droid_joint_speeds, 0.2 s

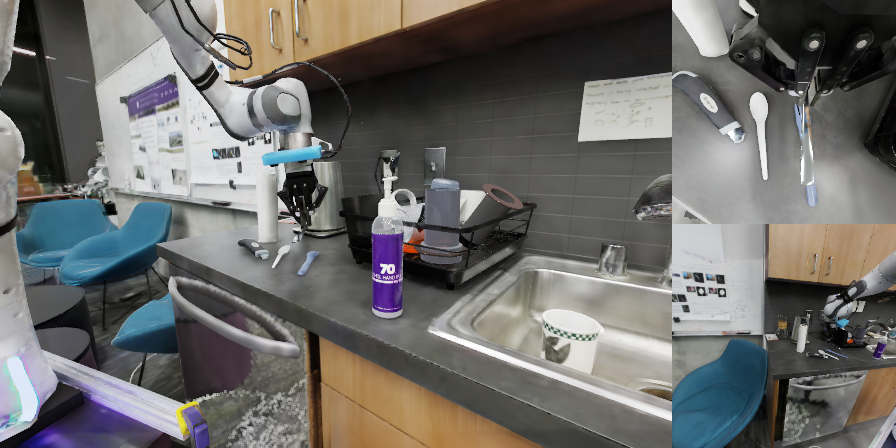R joints -5 14 -11 -117 -7 130 -24, 550 -184 90, -8 -12 -99, 21 -97 10, 12. Camera -172 -570 240, 90 38 -19, 38 -92 -3

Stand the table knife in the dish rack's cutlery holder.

[0.03, -0.34, -0.06, -0.25, -0.28, 0.43, 0.61, 1.00]
